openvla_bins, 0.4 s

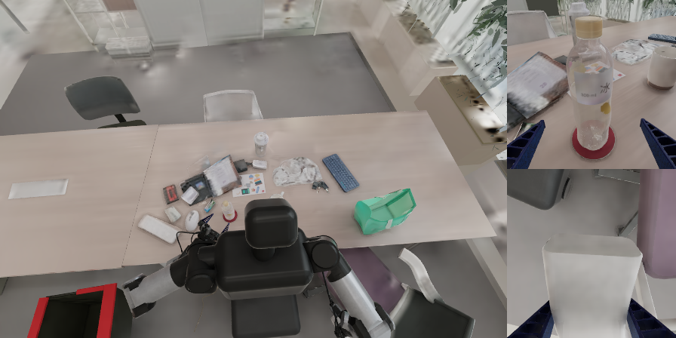R 468 832 1197, 5 56 83, 86 -44 25, 66. L -182 277 1250, 49 -66 58, 87 44 -24, 103. Camera 1374, -1 -47 -88

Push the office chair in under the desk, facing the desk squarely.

121 93 147 138 130 142 147 128 128 128 128 128 128 255
